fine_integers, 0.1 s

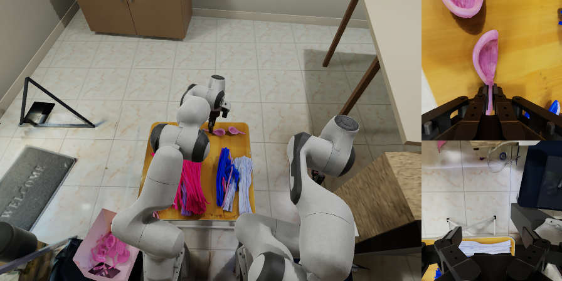R 249 -389 307, -1 2 -100, -100 2 1, 85. L 641 11 28, -30 11 -95, -93 17 31, 6. Camera -198 -19 1247, 53 2 -85, 2 -100 -1
24912,-38920,30660,-21936,22406,359,8493,64059,1119,2842,18827,-22715,-4178,572

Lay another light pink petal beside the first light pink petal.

24913,-38939,30663,-21945,22404,351,8497,65150,862,2856,18665,-23107,-3918,9
